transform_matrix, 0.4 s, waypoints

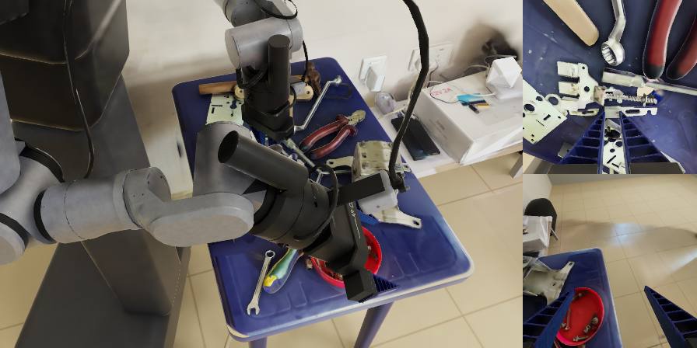R 441 -218 161, 81 12 -58, 15 -99 1, 103. L 259 106 18, 6 7 -100, 80 -60 0, 23. Camera 283 -532 705, -4 64 -77, 100 6 0
right matrix: 0.571 0.151 0.807 0.441 0.096 -0.988 0.117 -0.218 0.815 0.010 -0.579 0.161; gripper: 0.103
left matrix: 0.598 0.800 0.055 0.259 0.797 -0.600 0.068 0.106 0.087 0.003 -0.996 0.018; gripper: 0.023

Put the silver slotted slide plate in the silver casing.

left matrix: 0.597 0.800 0.052 0.256 0.798 -0.599 0.068 0.106 0.086 0.001 -0.996 0.046; gripper: 0.000
